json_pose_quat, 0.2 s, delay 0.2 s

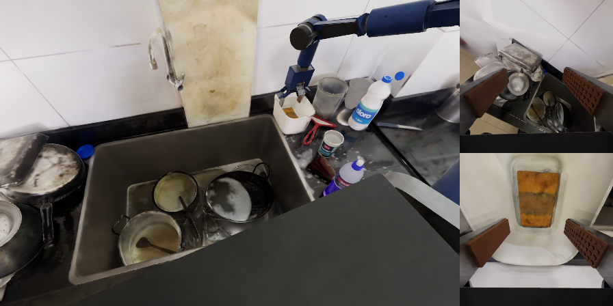R 588 -527 90, 9 -1 -100, 10 99 0, 75. L 328 520 484, 80 -2 -60, 27 -88 40, 75. Base. Head -21 55. Camera 17 -23 730, 54 -21 -81, -38 -93 -1
{"right": {"position": [0.588, -0.527, 0.090], "rotation": [0.045, 0.052, 0.998, -0.004], "gripper": 0.075}, "left": {"position": [0.328, 0.520, 0.484], "rotation": [0.121, 0.868, 0.218, 0.429], "gripper": 0.075}, "base": [0.000, 0.000, 0.000], "head": [-0.366, 0.960]}

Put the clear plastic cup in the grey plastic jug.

{"right": {"position": [0.588, -0.528, 0.109], "rotation": [0.045, 0.052, 0.998, -0.005]}}
